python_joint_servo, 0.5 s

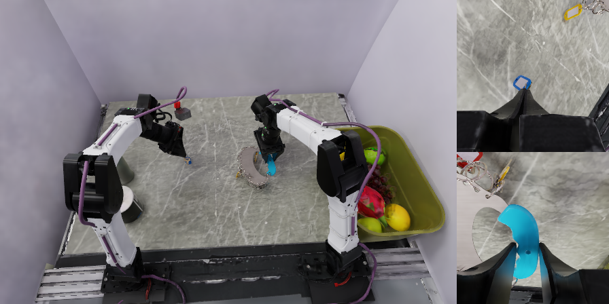R joints 24 118 98 -61 3 13, 365 -146 94, 17 0 -99, 19 -98 3, 27. L joints -7 109 88 -52 40 30, 376 160 140, 15 -67 -73, -73 -57 38, 2. Camera -141 19 881, 57 -2 -82, -6 -100 -2
right.servo_j([0.415, 2.052, 1.706, -1.065, 0.057, 0.222])
right.gripper.move(0.027)
left.servo_j([-0.129, 1.894, 1.539, -0.908, 0.698, 0.521])
left.gripper.move(0.002)

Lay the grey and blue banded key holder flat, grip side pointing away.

right.servo_j([0.423, 2.062, 1.797, -1.081, -0.089, -0.234])
right.gripper.move(0.000)
left.servo_j([-0.146, 1.829, 1.465, -0.876, 0.638, 0.681])
left.gripper.move(0.000)
